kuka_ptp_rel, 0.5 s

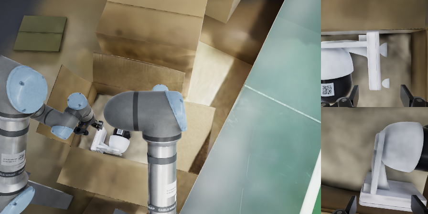R joints -69 -144 -107 -20 89 -85, 581 -200 -218, 0 -2 -100, 96 28 -1, 78. L joints -95 -133 -133 -5 91 -190, 397 110 -181, -2 1 -100, -9 100 1, 63. Camera 86 -383 1126, 38 14 -91, 35 -94 0

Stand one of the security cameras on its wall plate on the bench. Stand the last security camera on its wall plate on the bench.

R: PTP_REL {A1 0.00, A2 -0.15, A3 0.04, A4 0.11, A5 -0.01, A6 -0.02}
R: GRIP(78.0)
L: PTP_REL {A1 -0.08, A2 -0.05, A3 -0.08, A4 0.33, A5 0.24, A6 -0.01}
L: GRIP(62.2)
